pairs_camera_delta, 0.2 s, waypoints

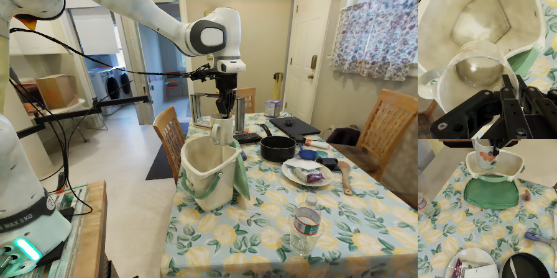R 65 -76 716, 3 91 41, 46 -37 81, 6. Camera 577, -6 -90 -43

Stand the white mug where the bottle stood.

position x=+29 y=+5 z=-25 rotation rx=+1.6 ry=+2.6 rz=-1.0 grip=-6
